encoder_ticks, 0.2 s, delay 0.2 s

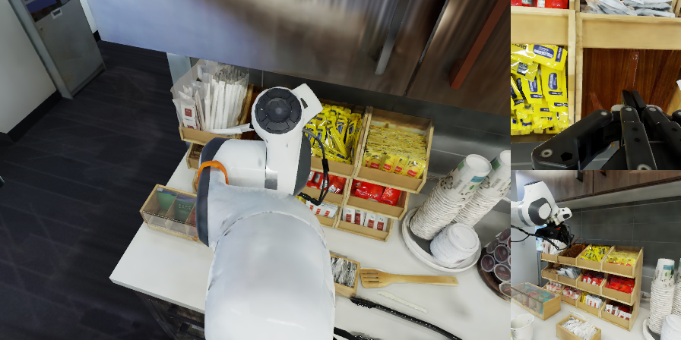R joints -3 5 17 -115 -5 162 8, 712 174 382, 65 16 -74, -17 98 6, 5. Camera 128 22 947, 60 22 -77, 35 -94 1
2019,2104,2236,744,1994,3895,2137,5

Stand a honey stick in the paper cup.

2020,1978,2243,687,2032,3709,2067,0
